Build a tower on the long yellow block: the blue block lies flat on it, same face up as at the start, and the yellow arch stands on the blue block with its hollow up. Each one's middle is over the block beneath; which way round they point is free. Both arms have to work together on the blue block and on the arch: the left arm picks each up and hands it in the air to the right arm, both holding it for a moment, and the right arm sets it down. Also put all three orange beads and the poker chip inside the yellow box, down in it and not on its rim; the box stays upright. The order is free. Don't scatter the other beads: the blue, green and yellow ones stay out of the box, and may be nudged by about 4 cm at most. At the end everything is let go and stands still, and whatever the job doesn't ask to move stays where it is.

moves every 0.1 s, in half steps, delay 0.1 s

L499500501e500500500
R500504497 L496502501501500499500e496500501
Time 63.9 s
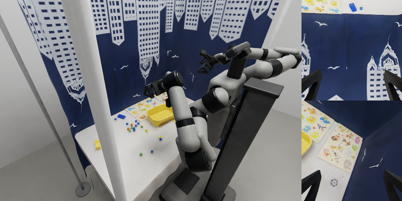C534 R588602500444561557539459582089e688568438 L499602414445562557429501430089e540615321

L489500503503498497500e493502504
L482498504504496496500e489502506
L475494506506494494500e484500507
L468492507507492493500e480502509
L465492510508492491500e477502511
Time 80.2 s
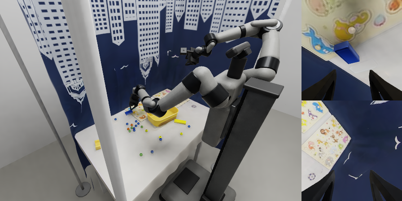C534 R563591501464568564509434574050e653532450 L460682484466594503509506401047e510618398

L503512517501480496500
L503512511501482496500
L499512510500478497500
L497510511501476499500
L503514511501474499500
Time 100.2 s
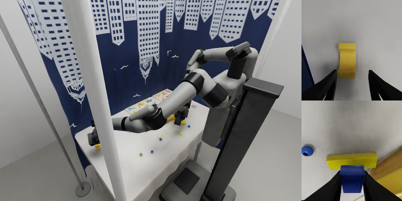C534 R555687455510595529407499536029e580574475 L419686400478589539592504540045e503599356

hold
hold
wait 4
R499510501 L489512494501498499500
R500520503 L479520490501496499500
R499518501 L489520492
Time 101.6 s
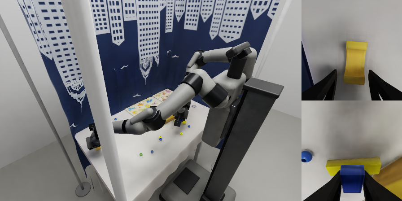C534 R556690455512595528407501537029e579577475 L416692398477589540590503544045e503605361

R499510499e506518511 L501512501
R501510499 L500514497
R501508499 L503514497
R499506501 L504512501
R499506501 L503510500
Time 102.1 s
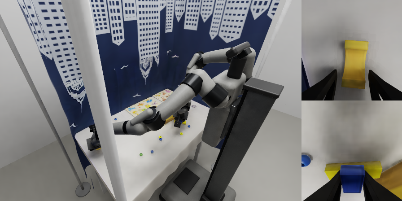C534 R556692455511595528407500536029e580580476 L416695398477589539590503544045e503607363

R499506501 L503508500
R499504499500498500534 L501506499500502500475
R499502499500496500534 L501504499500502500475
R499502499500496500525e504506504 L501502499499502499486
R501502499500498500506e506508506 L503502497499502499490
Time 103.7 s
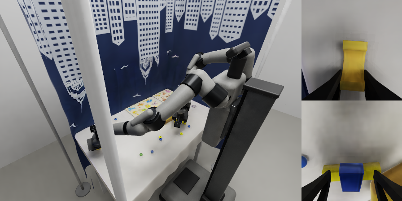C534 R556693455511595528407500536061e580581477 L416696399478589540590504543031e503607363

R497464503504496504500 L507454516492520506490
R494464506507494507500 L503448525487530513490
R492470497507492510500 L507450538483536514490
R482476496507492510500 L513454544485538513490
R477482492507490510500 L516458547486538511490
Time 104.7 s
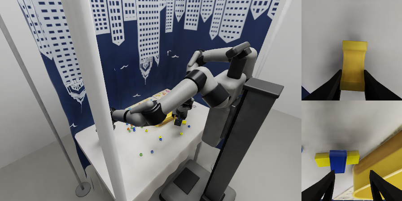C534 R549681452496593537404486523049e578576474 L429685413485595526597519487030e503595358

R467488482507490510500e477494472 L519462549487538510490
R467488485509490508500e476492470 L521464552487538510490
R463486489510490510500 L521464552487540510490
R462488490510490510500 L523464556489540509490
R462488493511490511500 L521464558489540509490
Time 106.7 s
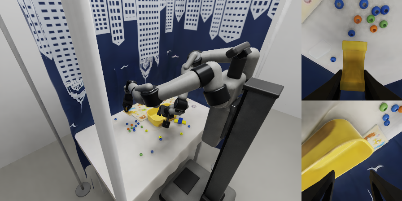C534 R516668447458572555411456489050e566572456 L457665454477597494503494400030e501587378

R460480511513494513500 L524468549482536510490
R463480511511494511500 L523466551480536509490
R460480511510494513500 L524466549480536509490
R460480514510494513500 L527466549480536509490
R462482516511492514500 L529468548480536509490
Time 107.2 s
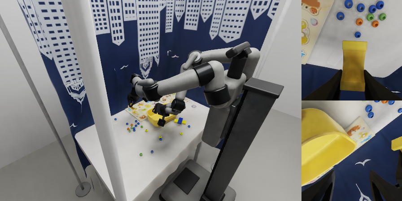C534 R508664450450563559416449482050e565572453 L464662463469594484473476407030e503587390

R463482511513492513500e497512500 L527470547480534509490e523472568
R463482511510494513500 L531472545477534509490e527468569
R468486513509496511500 L536470547479534507490
R468488516509496511500 L544474544479534507490
R468488516509496511500 L540484531479530507490
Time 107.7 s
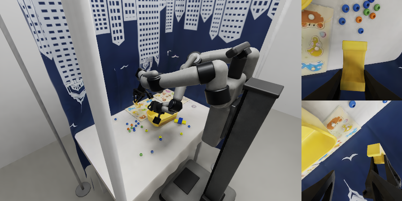C534 R499659454441552562422443474050e565574452 L473659472460589476449457426030e508583404

R477490509506496508500 L524488518486520506490e528470542
R482494504507496507500e500516511 L517492511487518504490e530466538
R482496504507494507500e501520513 L517486511489518503490
R489502511504500504500 L520484517490516504490
R493500516504500504500 L520492511490514504490
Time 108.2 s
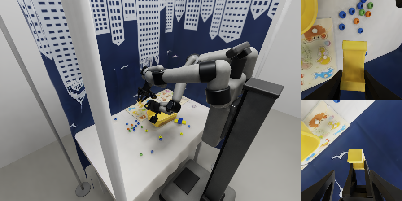C534 R494658455435545562427439468050e564577453 L479659473453584471438446443030e514580413

R493500513504500504500 L514496506489514503490e527480530
R494504509506498506500 L510496501489514503490e531476531
R493502510507498507500 L511490508490514501490
R494504506504496507500e503526517 L516486515490514501490
R494502500503496506500e504522516 L513492510493510501490
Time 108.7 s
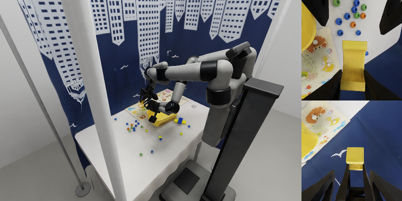C534 R492658458434540564430437466050e564580455 L483661472449579468433439457030e518579418

R501506507 L504490507497506503490
R503504503 L500490506e511486508
L497490506e511486508
L500488511
L500484514
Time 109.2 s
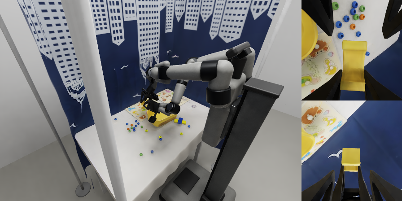C534 R492658459433538563431437465050e565582456 L484661472448578467432438462030e520578420

L499492504
hold
hold
hold
hold
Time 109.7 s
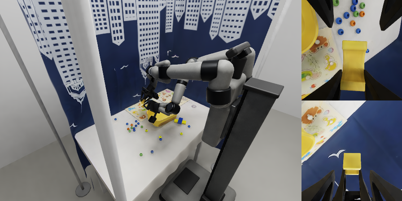C534 R492658459433538563431437465050e565582456 L484660473447578468432438461030e521578420

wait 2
R490504510499498501500
R482508518497496500500
R480510526497496500500
R489506523
R490504518
R490508513e504510513
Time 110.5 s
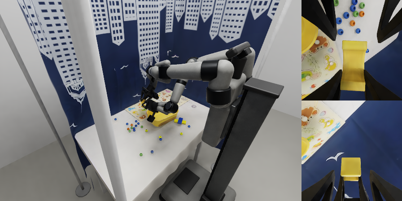C534 R489660462431538561433435464050e565583457 L484660473447578468432438461030e521578420

R490508513e504512513
R494514514
R496508510
R494506509
R492508506
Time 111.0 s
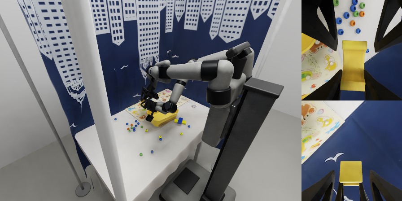C534 R486661465431538562433436464050e566585459 L484660473447578468432438461030e521578420

R493506507
R497506500499498499470
R500504497499498499470
R500504500499500499482
R499500499499500499491
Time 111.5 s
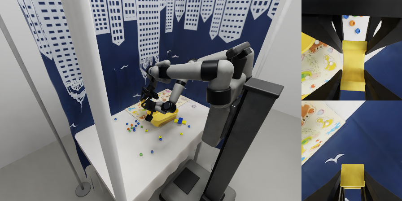C534 R486661466431538562432436464029e566585459 L484660473447578468432438461030e521577420

R499500499497498500491
R500502500499500499491
hold
hold
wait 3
L499500501500500500517
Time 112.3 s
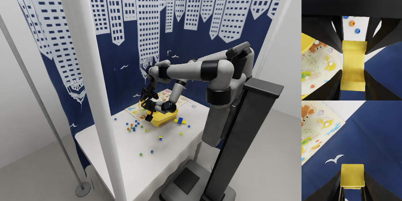C534 R485662466431539561432436464029e566585459 L483660473447578468432438461030e521578420

L500500500500500500517
L500500500501500501513
hold
hold
L494498497
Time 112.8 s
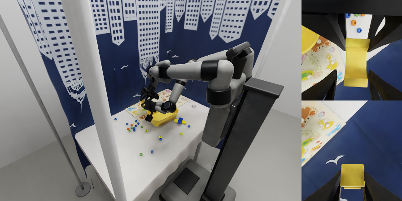C534 R485662465431540561432436465029e566584459 L484660474447578468432438461045e521578420

L496498499
R504498487487502493490
R507496476476504485490
R513490462470506482490
R520488463472508480490
R531490455473508479490 L504486510501500499500e517484511
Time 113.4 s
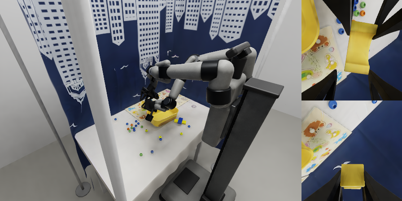C534 R487661459438556555425438478029e567578459 L484660474447578468432438461045e521577420

R537488449474508480490 L511472520504498499500e523476514
R527492465484506487490 L514470525
R530496467486506486490 L510480513514502494500
R541498459482510482490 L499492493523500491500
R537496455483508486490 L482492479520496494500
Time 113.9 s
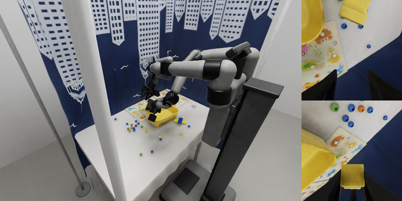C534 R495660447452574546415448494029e568571459 L486656477450582474430444456045e522573419

R539498460487508487490 L470494473518494496500
R552502464487510482490e503482494 L479504479520496494500
R555500459486510480490e501480493 L486510477520498494500
R554498466490508484490 L479512473520496494500
R564504470493508484490 L479514473521496493500
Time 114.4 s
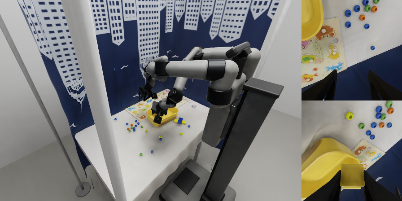C534 R507660436466586539408461506029e568567458 L482656471456589488429457444045e514568406

R569510476493508482490 L477514475521496493500
R568512488496508484490e504494504 L479520473520496491496
R571512503499508484490e506490503 L481522473518496490500
R567510512503506486490 L483528472518498490500
R564514527506506486490 L480534469517498489500
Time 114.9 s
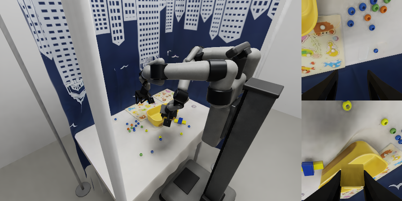C534 R525663430483592536404477514029e569567459 L477659466463593504428474435041e510567394

R564518532507506487490 L479536468518498487500
R564520535507506487490e508486500 L477538466518498487500
R560522539510504487490e506476489 L477546463514500486500
R550518546513502490490 L473552462510502487500
R547518544513500490490 L472556463508502486500
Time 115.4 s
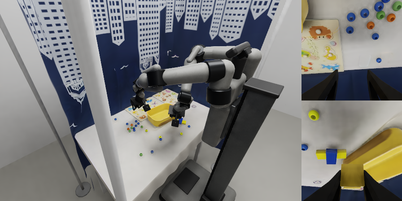C534 R541668439497590543402488517029e571566460 L472668459474595518426493433041e507571385

R551526545513502487490 L472560463503506489500
R547526546514502489490 L477558472499508490500
R537524539511500491490e494506489 L487554479496508490500
R523518528510500496490e494502486 L499544493497508492500
R511520520508500497490 L503536500494510494500
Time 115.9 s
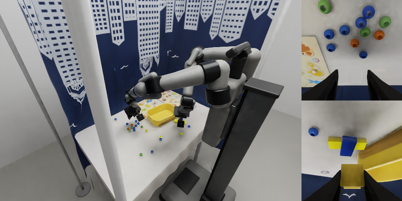C534 R554674449507585552402497518029e570568460 L464681451483596520424500435041e505579385

R504522513507498499490 L504530501493510496500
R507522510 L506526506494508494500
R504518507504500499490e489502477 L507524504496508496500
R501514507e490496473 L506522503494506497500
R497512503503498500490 L507520501494506497500
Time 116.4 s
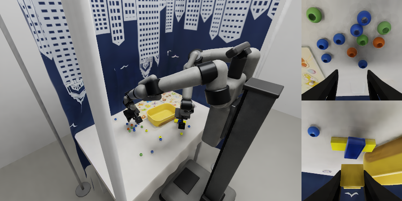C534 R557679452510583556402500518029e568571458 L463686450487598517420500440041e505584390

R497512506 L506518506497506497500e499520510
R503514508503498500490 L507518504497506497500
R501512504 L506518500497504497500
R499506501 L507512499
L507506501
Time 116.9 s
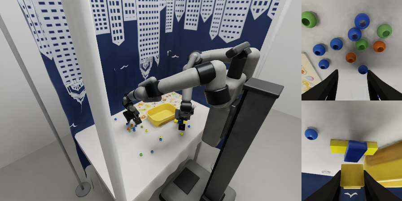C534 R557682453510582557402500517029e567572455 L463689450489598515419500442041e505587392

R497502503 L507504504
L506504503
L506504503
L506504503
L504502501
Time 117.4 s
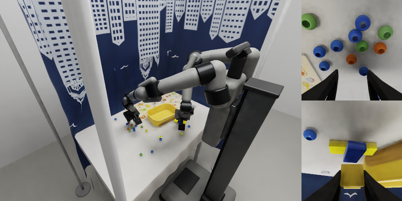C534 R556682453509582557401499517029e567573455 L464690450489598515418500442041e505588392

hold
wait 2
R500508503501502499490 L500512500
R499516504 L501520499
R500518503 L503524500
R501510499 L501514501
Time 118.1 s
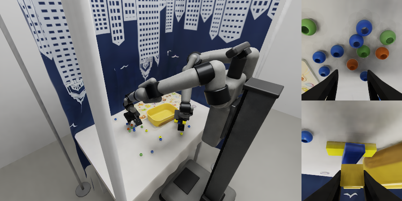C534 R556684454510581558402499518029e566574455 L464693449490598514418499443041e505589393

R500510500 L499510504
R499512499 L496510504
R500512497 L499512504
R500510494 L500512503
R500510497 L499510504
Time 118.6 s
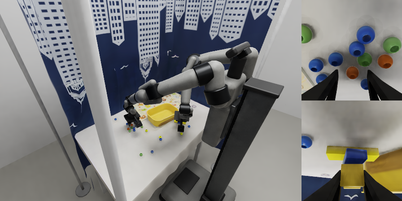C534 R556686454511581558402500518029e566577455 L465696449490599514418500443041e505591394

R500508500 L499506504
R499508499 L499506504
R497504497500498500538 L497502503500500500468
R497502500500498500538e503508508 L499500504500500500468
R499502499499500499528e503506511 L499498504500500500481
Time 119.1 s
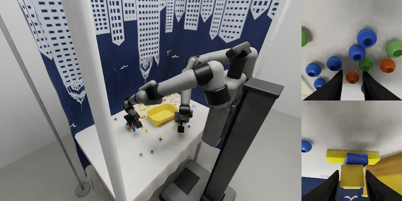C534 R556688454510581558402500517048e565578455 L464697450490598514418499443023e506593395

R503500500499502499508 L499498501500500500493
L499498501503500500493
L499498501503500500493
hold
hold
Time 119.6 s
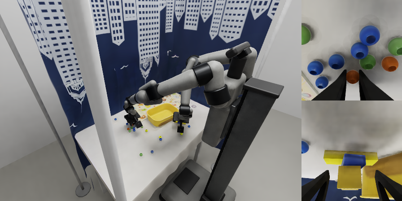C534 R556688454510581558402499518065e566579456 L465697450490598514418500443017e506593395

hold
hold
hold
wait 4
R500488500 L500482500
R500474500 L500462500
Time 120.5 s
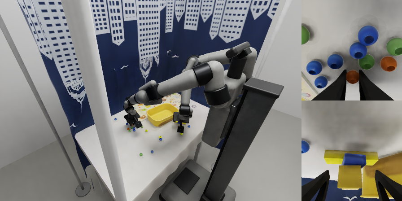C534 R556688454510581557402500518065e566579457 L465697450490598515418500443017e505592394

R499466504499508504500 L506444506497500497490
R499466507497516506500 L510438504
R506462514494526509500 L527442513496500499490
R509458517493530510500e527452524 L538448515496500496490
R528470539494534509500e535450530 L544454518496500496490
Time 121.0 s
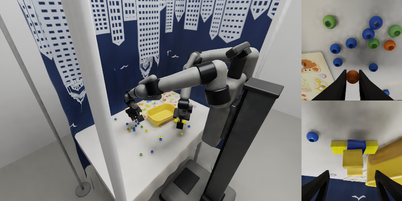C534 R557680453515584551405498530065e570573462 L469685453493599514418502443017e505584392

R540482554493534510500 L547460518496500496490
R531494542496522507500 L530476510
R534500545499522504500 L531480511
R537506545494528506500e535484530 L542480511496500499490
R534504539496524504500e533484524 L537480514
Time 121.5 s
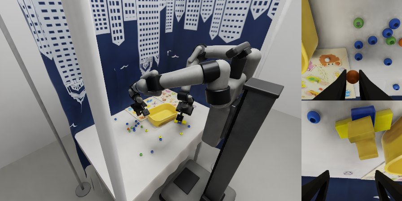C534 R566677462522588542415496552065e578566470 L479678456496599511418503443017e506579391

R537504548499524504500 L537480520497500497490
R540510545496528504500 L548484522
R533508544497524503500 L545490520
R536510547499526501500 L547490524499504496490
R536514547496530501500 L548490522
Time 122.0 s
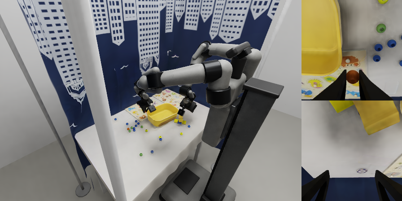C534 R575679473528590535427496568065e588564477 L490674461499599510418505443017e506576391

R533512544499526501500 L538494518496500499490
R536512547497526500500e547516538 L548498522497502497490e500508511
R534516551497530500500e554522542 L552502524497502497490e500510511
R536514547499526499500 L544502518
R536514547500526497500 L544512518497500497490
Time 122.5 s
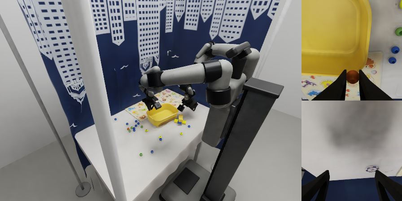C534 R583682484534591525445498584065e598566484 L500672466501600509418506443017e507576393

R536516549499528499500 L551518520496500496490
R527514547500524500500e538520524 L548518517497502494490
R530514549500524497500e538526524 L547526515497502494490
R534520551499530496500 L541538515
R531516548501524496500 L537534511496502496490
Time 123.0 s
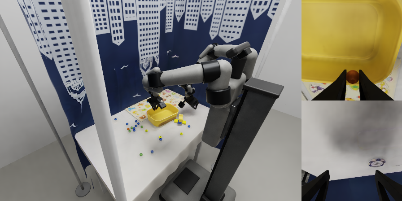C534 R590685494540590515464500593065e605570489 L509676470504600508418507443017e508578397

R526512545501522496500 L530538507496502496490
R523514537500522494500 L514540503
R521514544503522494500e517526514 L511540503497500497490
R514510528503514497500e518522513 L511530503
R517510520500512497500 L508526503
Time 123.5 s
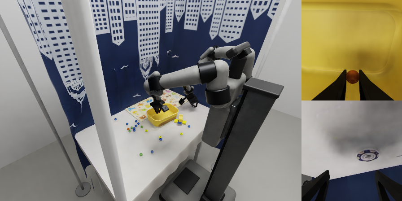C534 R595688505546588509482500598065e608574491 L514685471506600505419508443017e508585401

R518510518500512497500 L506524503
R513506521503512497500 L504524501
R509506517503510497500 L503520503
R506506514500508497500 L501518504
R506506511499508499500 L503516506
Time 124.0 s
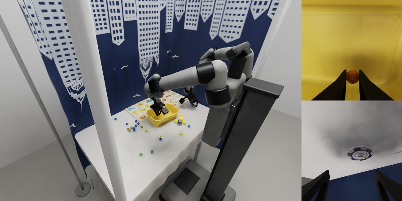C534 R598690509549587505491499600065e610577493 L514690471507600505418508443017e508588402

R503506511501508499500 L504516504
R503506511501506499500 L504514504
R501504507 L501508504499502499519
L501504504499502499519
L501500504500502500515e499508499
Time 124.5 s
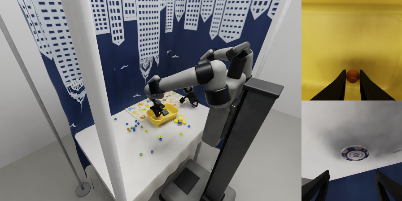C534 R600691511550587502496500600065e609579493 L514693471507600504418508443026e509590403

L506500503
L504502499
L497504494
L499502496
hold
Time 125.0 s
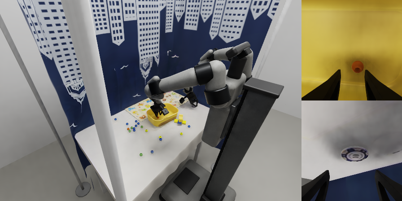C534 R599691511550587502496500600065e609579493 L515693472508600505418510444034e509591403

hold
hold
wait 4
L500478500
L500454500500498500500
L493418499500486503500
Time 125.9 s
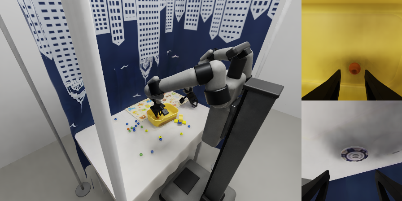C534 R599691511550587503496500600065e609579493 L515692471507600504418508444034e508590402

L483396497500476506500
L456420485500476506507
L435454472500480506507
L431478462499480504504
L457486475499486501500
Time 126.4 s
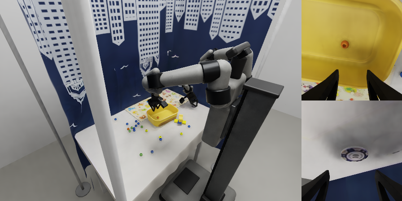C534 R599691511550587503496500600065e609579493 L507675467503600504427505432040e507578394

L457492478500488503500
L449498475500486503500
L435500464500482503500e491504466
L452500475501486501500e493504473
L455506475501486501500
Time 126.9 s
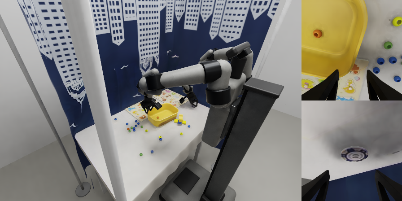C534 R599691511550587503496500600065e609579493 L494674460500600504436503423040e506577388

L452512472500486503500
L438514464501482504500
L450508473500486503500
L455512478501486501500
L450514479503486503500
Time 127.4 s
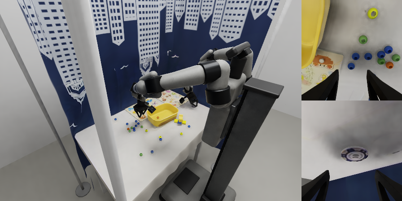C534 R599691511550587503496500600065e609579493 L482676452496600502445500416040e505578384

L442520471503484503500
L457514475501488501500
L459516479503488503500
L456520482504486501500
L452526478503484503500
